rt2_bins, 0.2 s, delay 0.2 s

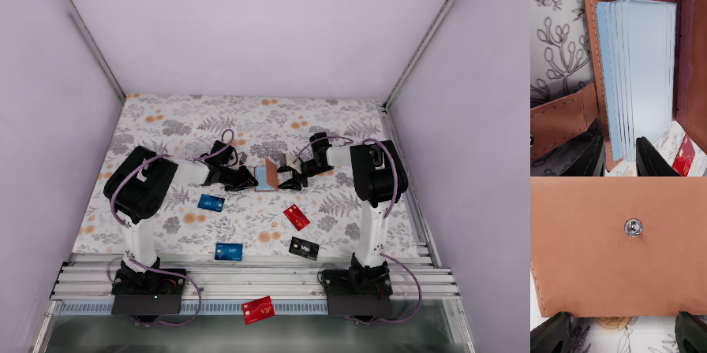R 356 -89 15, -3 81 -59, 100 2 -2, 64. L 329 12 19, 12 -73 -68, -5 -68 73, 21. Camera -110 4 850, 49 -4 -87, 0 -100 4

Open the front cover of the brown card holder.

0 128 128 128 128 128 128 76 128 126 143 122 127 127 198
